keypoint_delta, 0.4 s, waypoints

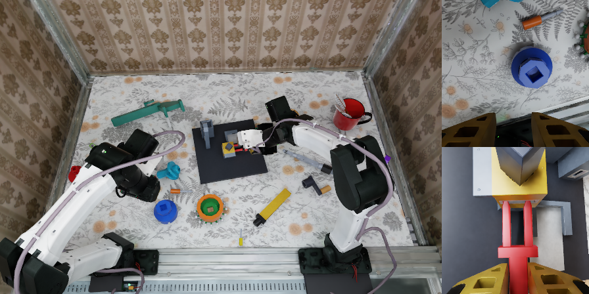R 80 891 519, -54 81 22, -16 -35 92, 13. L -225 802 320, 4 99 11, 95 0 -32, 25. Camera 965, -2 87 50, 100 2 0

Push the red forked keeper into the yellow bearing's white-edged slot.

R492500501502499505504502497 L500500500496499502504500499
